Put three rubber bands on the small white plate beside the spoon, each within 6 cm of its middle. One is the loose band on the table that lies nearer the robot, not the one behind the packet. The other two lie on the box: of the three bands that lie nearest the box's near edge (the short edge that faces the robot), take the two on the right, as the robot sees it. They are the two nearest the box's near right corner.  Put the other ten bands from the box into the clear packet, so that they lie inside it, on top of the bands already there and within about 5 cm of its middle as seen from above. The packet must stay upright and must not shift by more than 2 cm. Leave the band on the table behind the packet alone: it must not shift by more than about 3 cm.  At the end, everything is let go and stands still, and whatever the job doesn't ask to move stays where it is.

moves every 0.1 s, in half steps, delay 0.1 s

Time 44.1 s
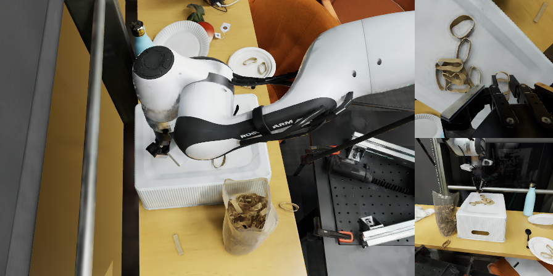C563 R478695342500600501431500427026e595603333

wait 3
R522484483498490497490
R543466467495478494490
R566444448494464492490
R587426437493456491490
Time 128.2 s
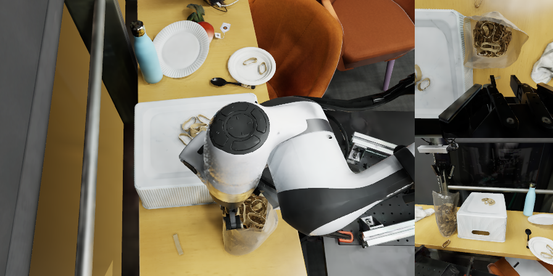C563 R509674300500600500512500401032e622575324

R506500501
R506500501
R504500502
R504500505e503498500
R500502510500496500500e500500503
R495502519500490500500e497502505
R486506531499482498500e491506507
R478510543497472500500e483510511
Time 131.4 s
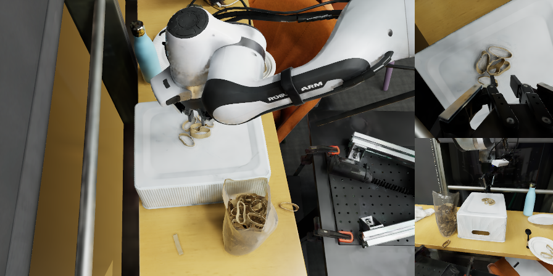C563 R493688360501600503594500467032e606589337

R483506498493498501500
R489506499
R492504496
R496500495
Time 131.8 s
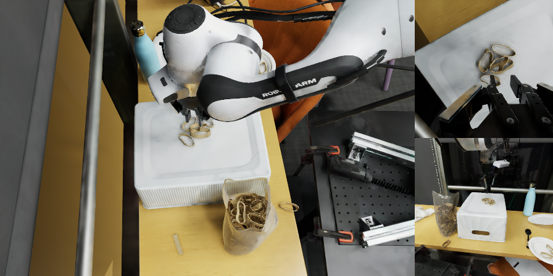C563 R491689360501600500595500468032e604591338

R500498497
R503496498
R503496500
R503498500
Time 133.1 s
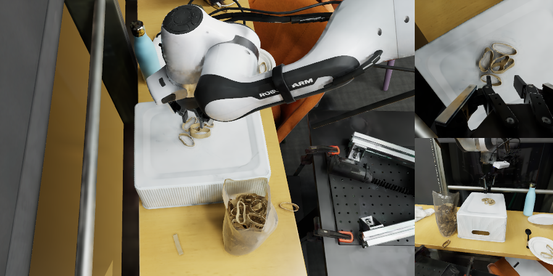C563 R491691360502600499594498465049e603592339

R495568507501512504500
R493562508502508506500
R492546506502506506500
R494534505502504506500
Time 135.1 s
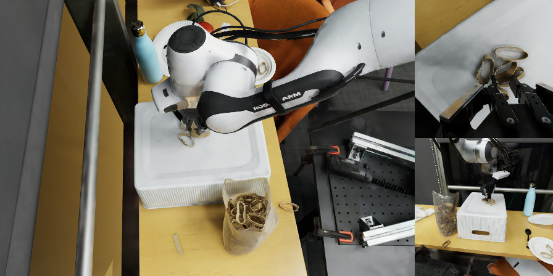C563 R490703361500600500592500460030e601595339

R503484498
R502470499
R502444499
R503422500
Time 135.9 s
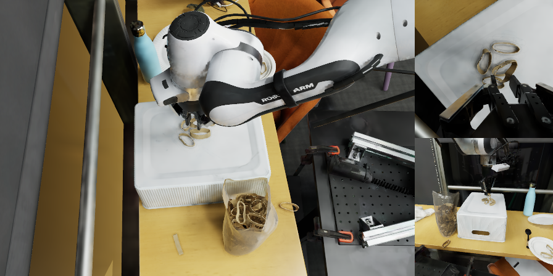C563 R490693360498600500592502460030e604591338

R504498505
R504498505
R499498506
R497496505
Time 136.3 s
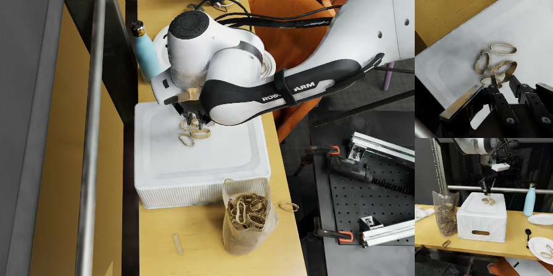C563 R491693360500600500592500460030e604591338

R492496503
R492496503
R492500503
R492504503
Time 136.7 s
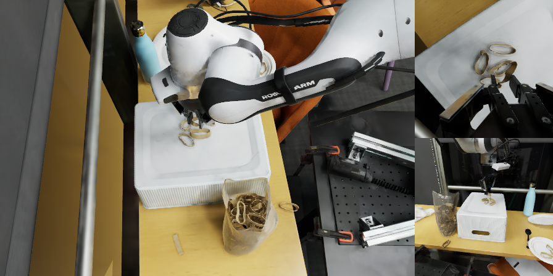C563 R492692361500600500592500460030e604591338

R494506502
R496506501
R497504502
hold
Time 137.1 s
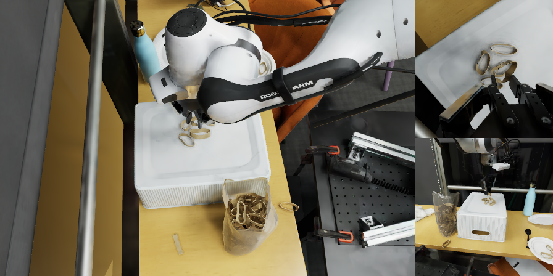C563 R491692361500600500592500460030e604592338

hold
hold
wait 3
R513486477501514502490
R524470459502528503490
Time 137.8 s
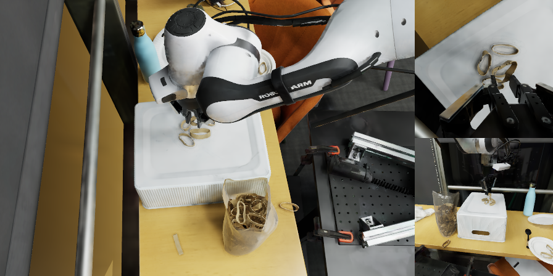C563 R490692361500600500591500459029e604592338

R534456440504542505490
R549444429504548505490
R557442430505548506490
R562444436508548507490
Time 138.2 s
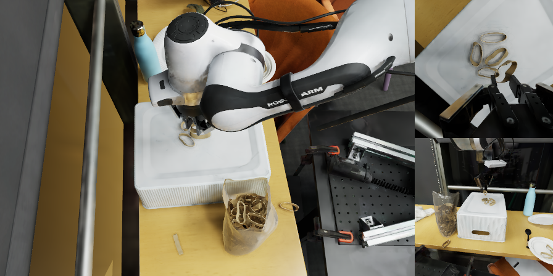C563 R491687353499600500582501443029e606588335

R564454442508546507490
R563462448508546507490
R562474449511544507490
R560480450511544507490
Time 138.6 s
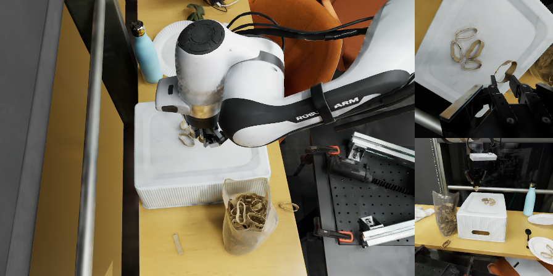C563 R497680342499600501567502426029e613582330

R559488449512542509490
R557492450512542509490
R557496450512542509490
R557498450511542507490
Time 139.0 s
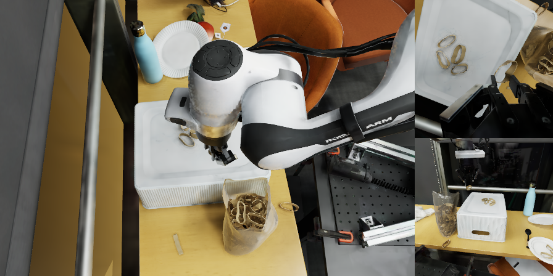C563 R503678332498600505549505413029e619577326

R557498450511542507490
R556498448511542507490
R555498450511542507490
R555498450511542507490
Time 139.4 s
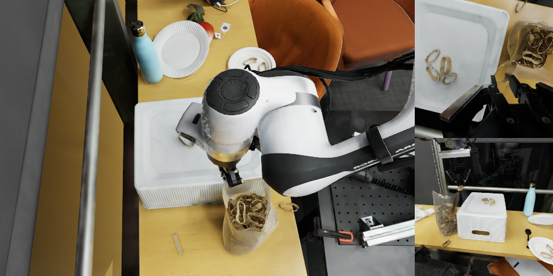C563 R509678322499600509530508405029e623575323

R557500453511542507490
R560504453512542506490
R565514459511542504490
R567524465510542503490
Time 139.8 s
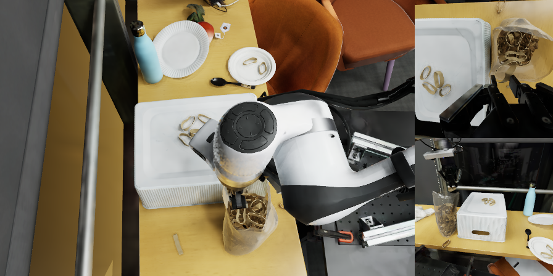C563 R514679312500599512509512401029e625573320

R567536478510538503490
R567546491510536503490
R560554502510524503490
R553560506507514505490
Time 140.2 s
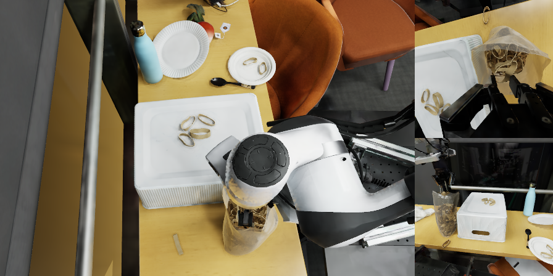C563 R521685307504599515490515402029e627573319

R545564508505506506490
R539568508503502508490
R529562508502502506490
R521556507504500505490
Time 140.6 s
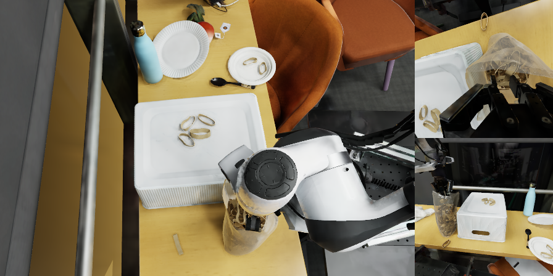C563 R526694307505599516485516402029e627573318

R513540507504500505490
R508524507504500505490
R505514506503500508490
R505508506503500508490
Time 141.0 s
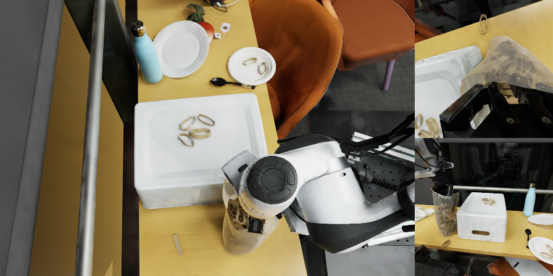C563 R528699307505599516485516402029e625574318

R505506506503500508514
R508508507504498505506
R509506505502498503506
R510502503
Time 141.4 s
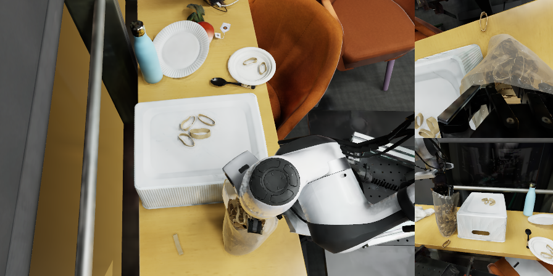C563 R527700307504599517485517403035e625574318

R507496502
R504492502
R503492500
R503494500
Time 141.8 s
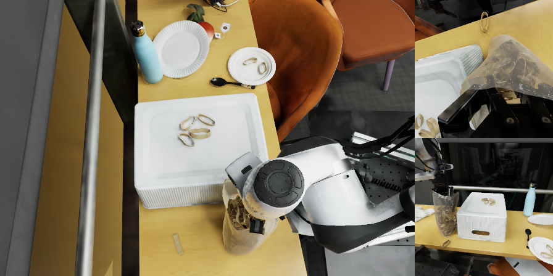C563 R528700307503598517485517403035e626573317

hold
hold
R500480500
R498458501
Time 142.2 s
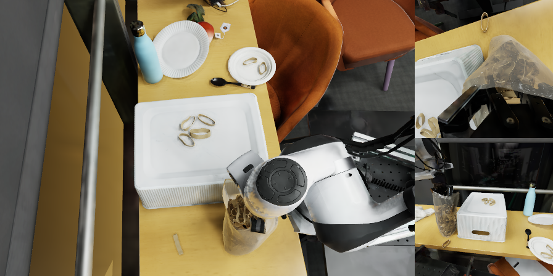C563 R529699308502599517485517403035e627573318

R474430500497494500500
R453408501494488499500
R430398489486476498500
R417400476479468496500
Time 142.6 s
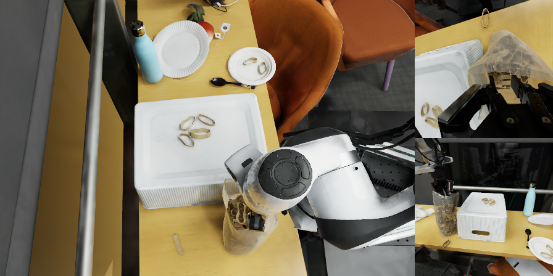C563 R525690307499599516488516402035e629572319

R414408458472462494500
R414416445470460491500
R435448452477470490500
R454480465484480490500
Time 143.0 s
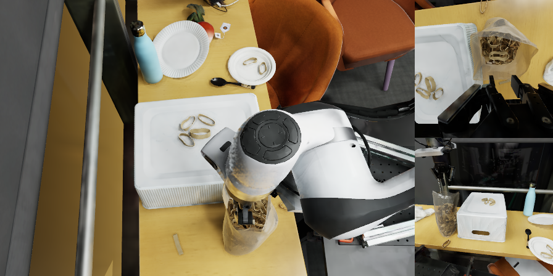C563 R515675304496600506504506400035e629571320

R470506475490488490500
R481516482491492492500
R485514484491496492500
R486508485492496493500
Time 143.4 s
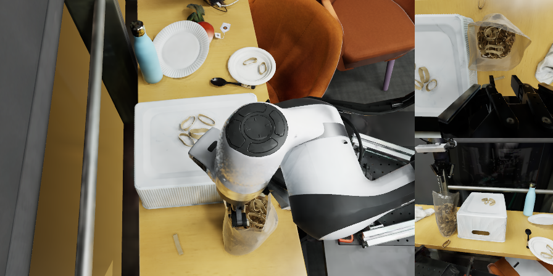C563 R512673302497600503509503400035e627573319

R484502490493498495500
R484498492
R489494496
R495494497
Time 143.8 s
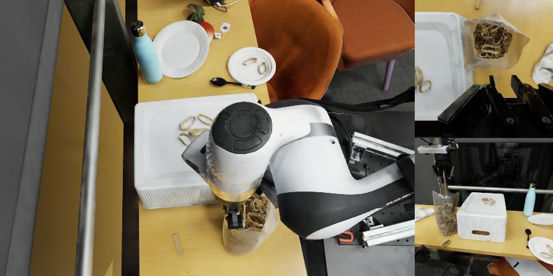C563 R510674300500600500511500401035e624574319

R500496497
R504498499
R504500502
R504500502
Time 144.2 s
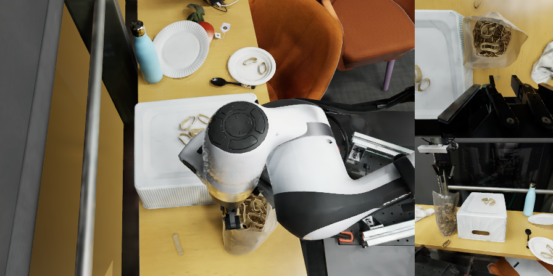C563 R509674300500600499511499401035e623575319

R504500502
R504500502
R504500502
R504500502
R504500502
R504500502
R501500507500498500500e501498502
R490504520501492502500e492504503
R474510538503484500500e481512508
R455516563503472500500e464522513
R434524585503464500500e446534519
R416532604503456500500e430548527
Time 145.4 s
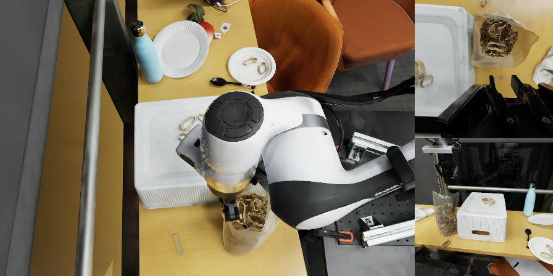C563 R508674305500600499518499402035e622576321

R406540617503450500500e419558533
R403544626503446500500e414568539
R406548632502444499500e413572545
R412548635502444499500e419576549
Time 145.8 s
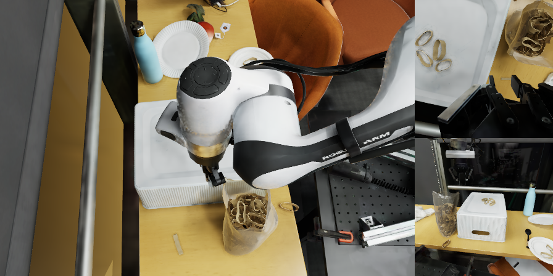C563 R498679324500600499541499409035e614581326

R422546630502446499500e425576551
R430544621503450500500e434574549
R440538605503456500500e445568546
R451530584503464500500e456558537
